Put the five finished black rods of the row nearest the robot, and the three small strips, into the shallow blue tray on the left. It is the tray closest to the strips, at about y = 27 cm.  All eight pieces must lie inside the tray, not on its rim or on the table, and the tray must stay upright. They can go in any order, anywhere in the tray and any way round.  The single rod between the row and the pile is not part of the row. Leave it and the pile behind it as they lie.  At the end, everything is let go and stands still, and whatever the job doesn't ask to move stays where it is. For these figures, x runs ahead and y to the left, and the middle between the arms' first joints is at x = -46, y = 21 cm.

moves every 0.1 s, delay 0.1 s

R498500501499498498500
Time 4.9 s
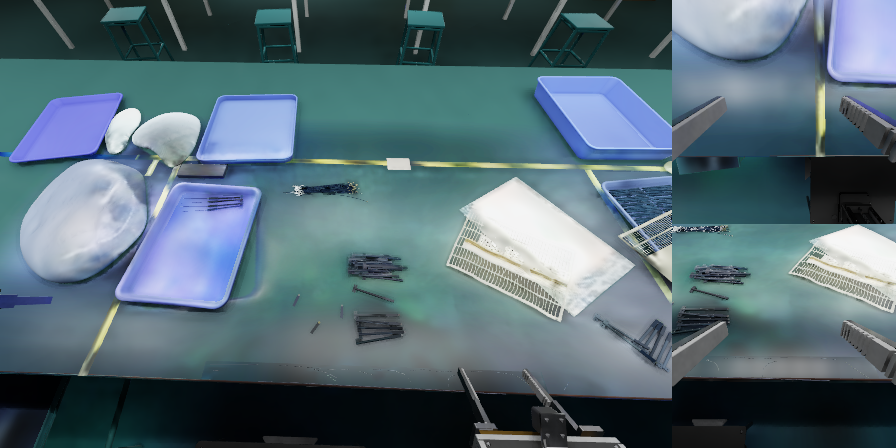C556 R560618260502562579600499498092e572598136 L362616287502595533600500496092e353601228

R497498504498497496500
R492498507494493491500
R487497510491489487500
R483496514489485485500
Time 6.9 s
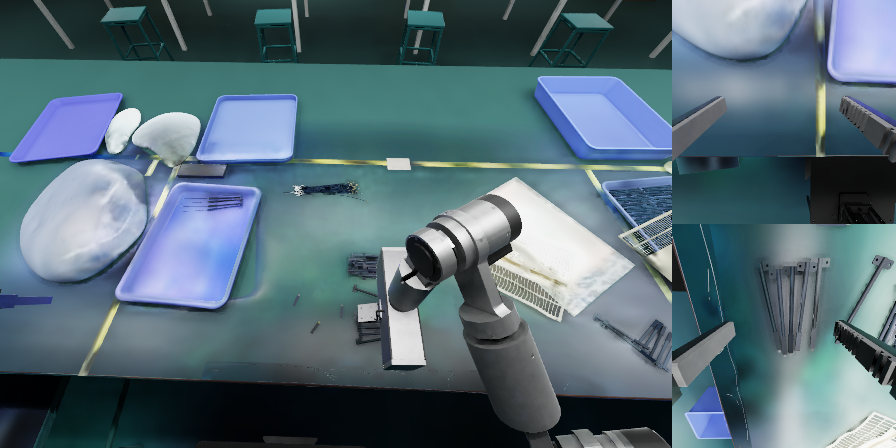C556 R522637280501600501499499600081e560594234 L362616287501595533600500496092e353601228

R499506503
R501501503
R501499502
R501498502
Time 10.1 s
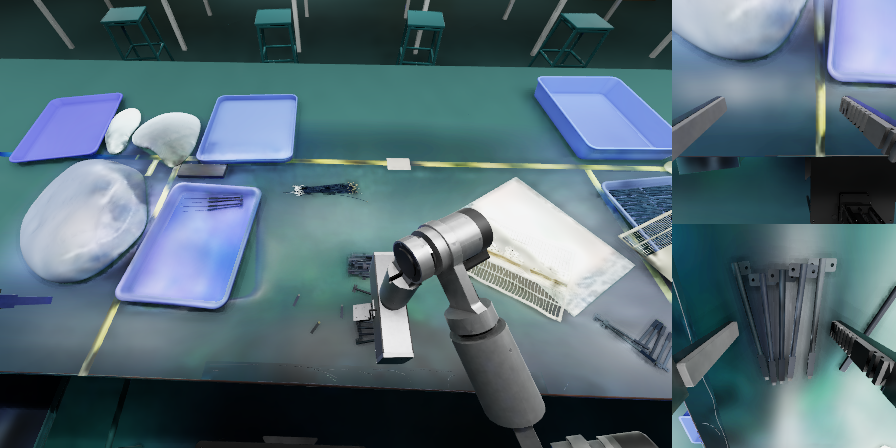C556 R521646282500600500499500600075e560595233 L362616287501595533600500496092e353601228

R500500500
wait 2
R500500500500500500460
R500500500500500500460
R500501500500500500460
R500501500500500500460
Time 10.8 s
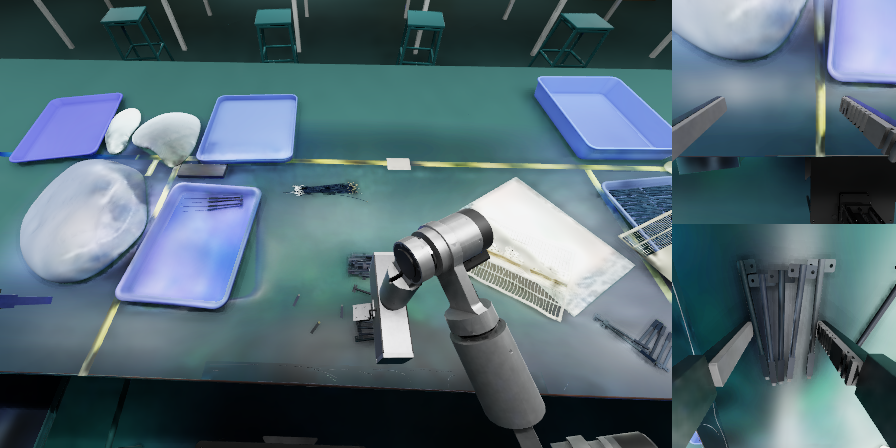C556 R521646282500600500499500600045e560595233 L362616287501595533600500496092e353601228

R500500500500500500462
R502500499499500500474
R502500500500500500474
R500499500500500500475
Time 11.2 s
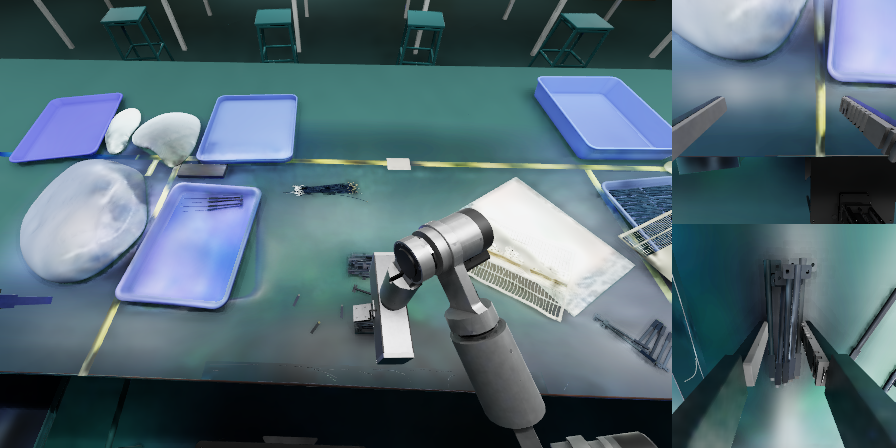C556 R521646282500600500499500600026e560595233 L362616287501595533600500496092e353601228

R500496501
R500492501
R500489500
R500486500
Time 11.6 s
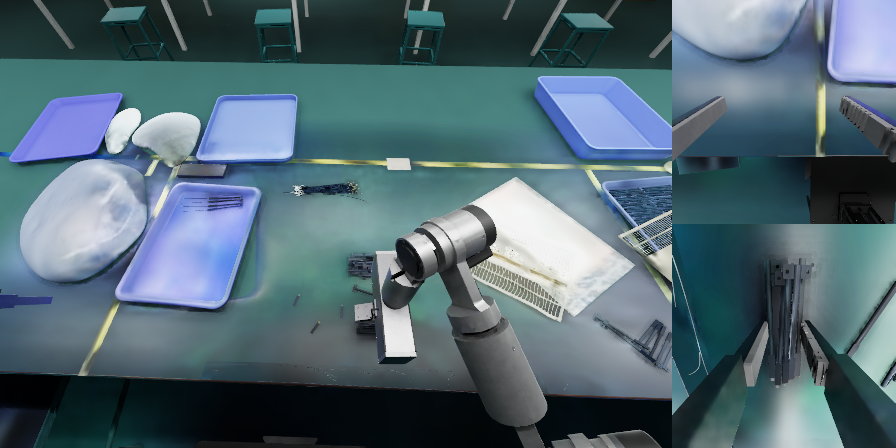C556 R522644282501600499499501600026e560595233 L362616287501595533600500496092e353601228

R500491500
R499498501
hold
hold
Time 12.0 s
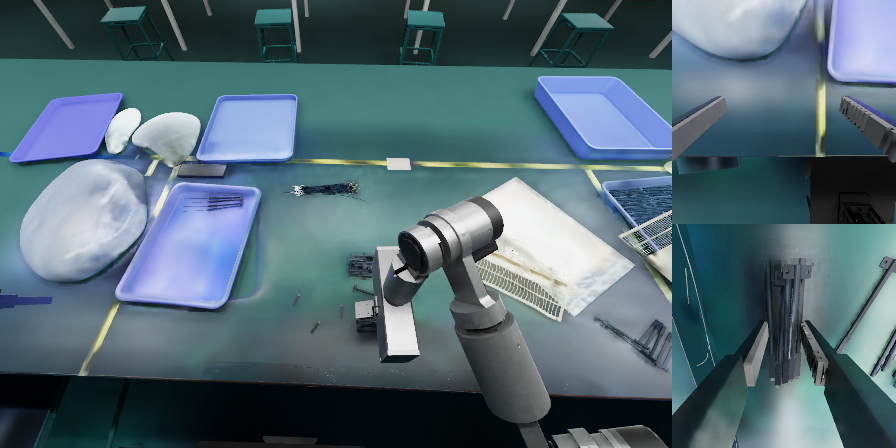C556 R522641282501600499499501600026e560594234 L362616287501595533600500496092e353601228

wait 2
R495499501501499500490
R491498503502498500490
R477496507505495500490
R466494511508493500490
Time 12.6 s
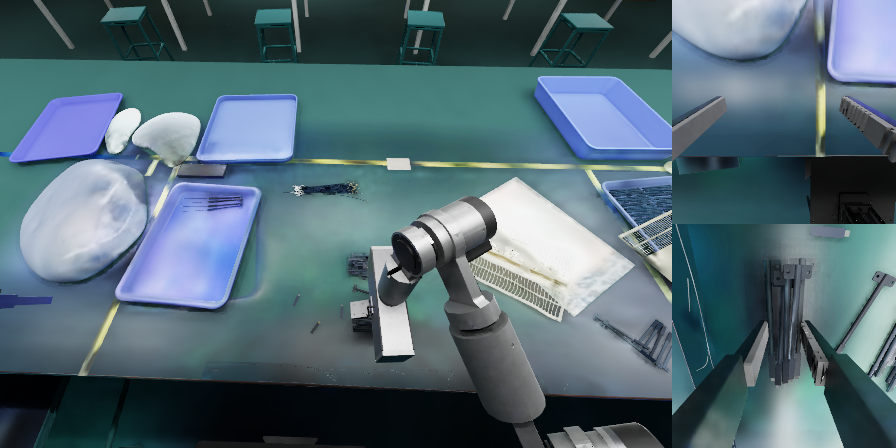C556 R518641283501600502496499600026e557593235 L362616287501595533600500496092e353601228

R456492514509491501490
R450490515510489502490
R447489516511488503490
R448491516511489502490
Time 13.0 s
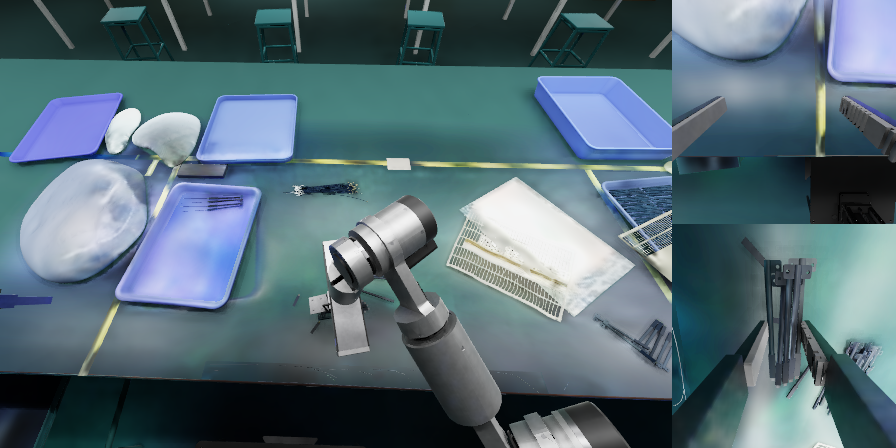C556 R496636291496598518480482596026e546591237 L362616287501595533600500496092e353601228

R447492515511489503490e470497497
R447493515510488504490e471498495
R448496516510489504490
R447498515510489504490
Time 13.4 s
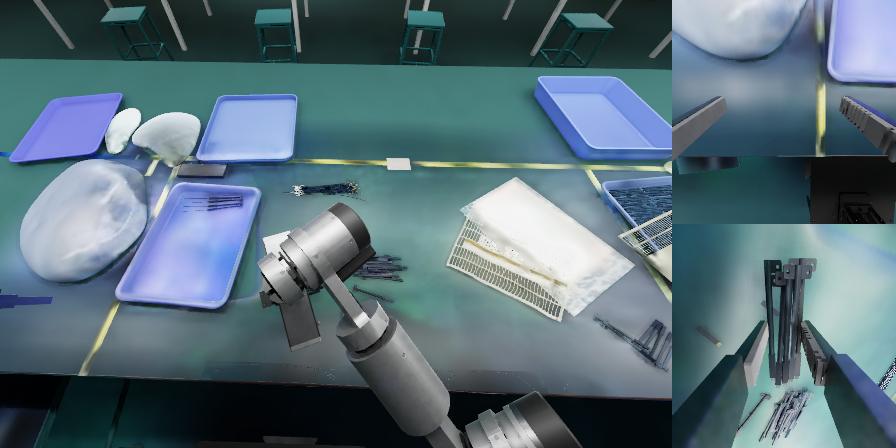C556 R476634297489595531468467589026e536590237 L362616287501595533600500496092e353601228

R447498516510489505490
R447499516510489505490
R447499515510489506490
R447499515509489506490e477497491
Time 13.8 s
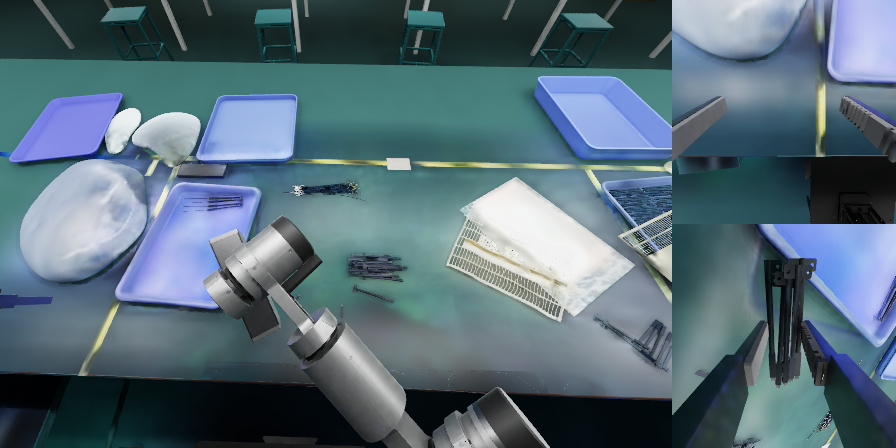C556 R453634305476588542457452576026e527588236 L362616287501595533600500496092e353601228

R448499515509489506490e475495491
R449499515508489507490
R458505511506491506490
R467509509505494505490
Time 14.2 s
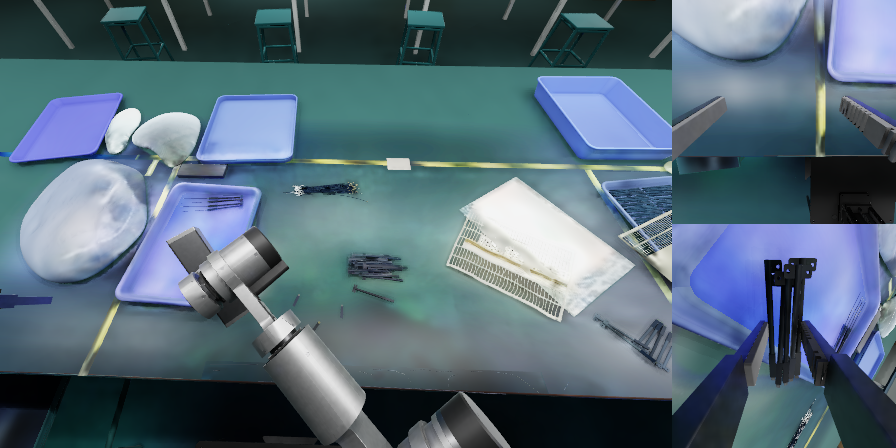C556 R432634312461579548450439561026e518585234 L362616287501595533600500496092e353601228

R480513506503496503490
R492517503
R497512501e494503492
R500508500e496504493
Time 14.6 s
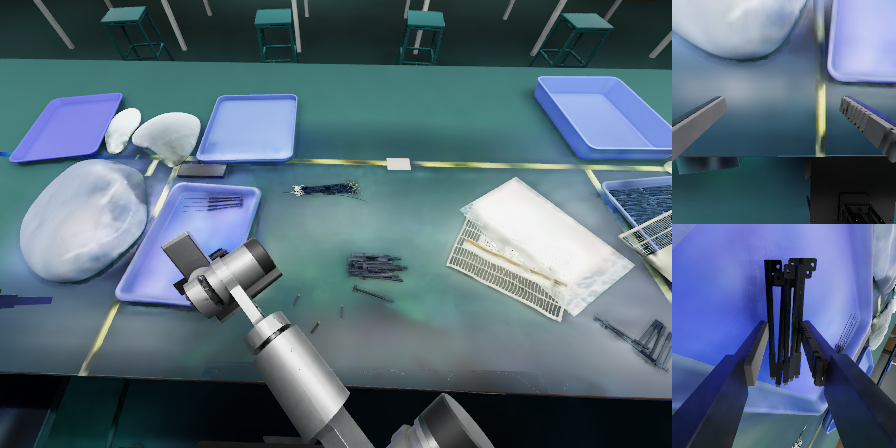C556 R425640315457576548449435556026e514583233 L362616287501595533600500496092e353601228

R497501501501500500516
R495495504501500500516
R497497502500500500512
hold
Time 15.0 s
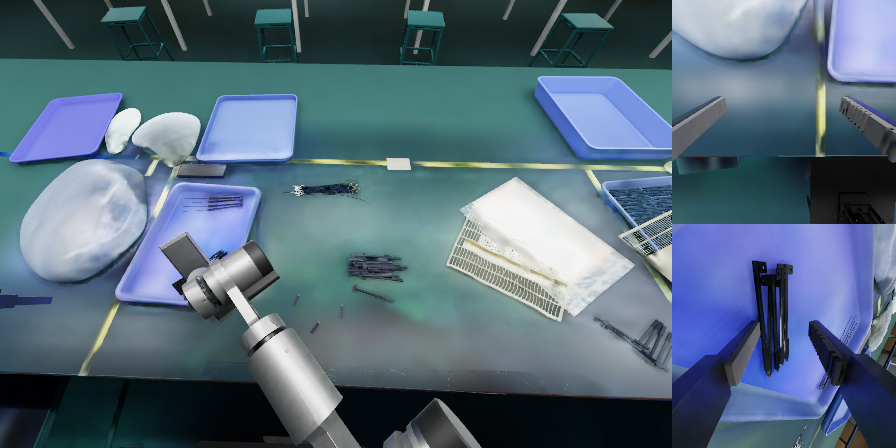C556 R424640315456575549449434556040e513583232 L362616287501595533600500496092e353601228

hold
hold
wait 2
R501496500
R502492500500499499500
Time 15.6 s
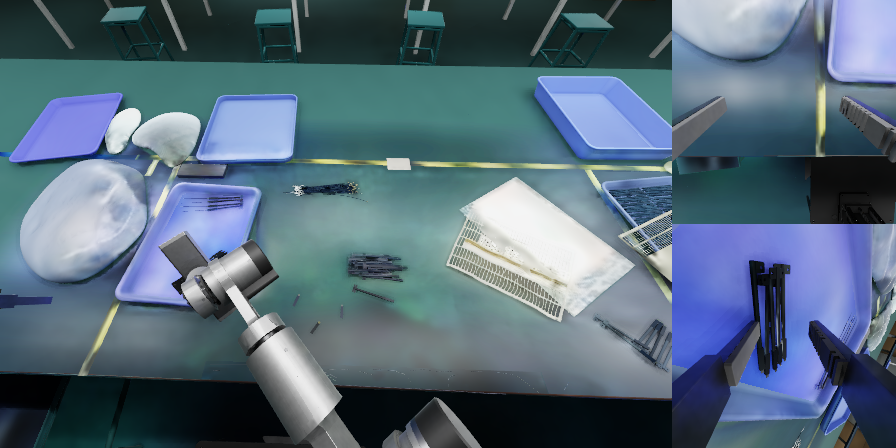C556 R424640315457576549449435556040e513582233 L362616287501595533600500496092e353601228

R512487497498497495500
R522482493496496492500
R535485490494493488500
R546492487492490484500
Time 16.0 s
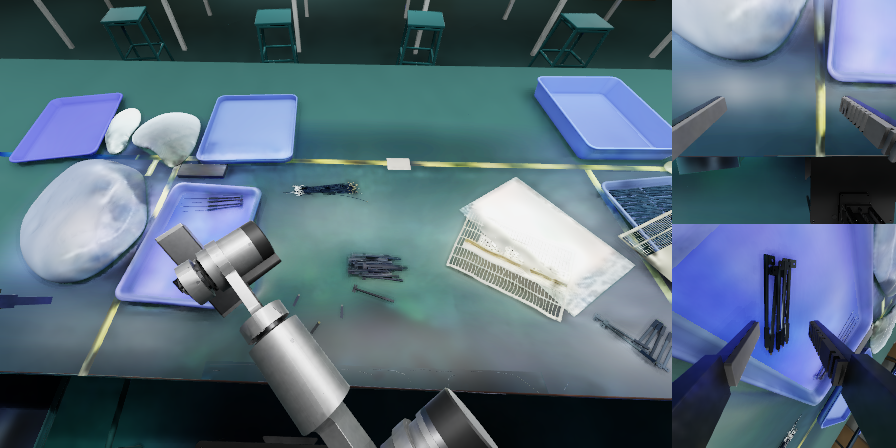C556 R433633312463583541438445555040e515580236 L362616287501595533600500496092e353601228

R552497486490489482492e507490511
R556500484488489482492e504489510
R554502483488489483491
R555506483488488483494
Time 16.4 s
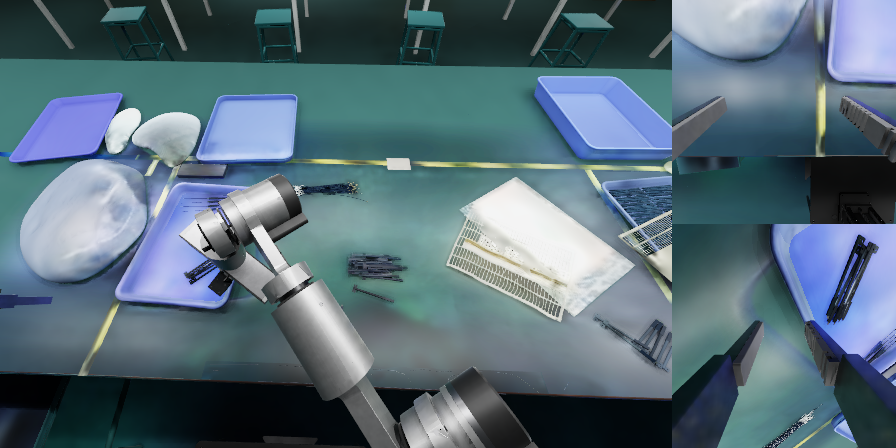C556 R456633304481596520417474550031e519576241 L362616287501595533600500496092e353601228

R550512485488488486494
R545518487488490488500
R532519491492493491500
R521520494495495494500e497502497
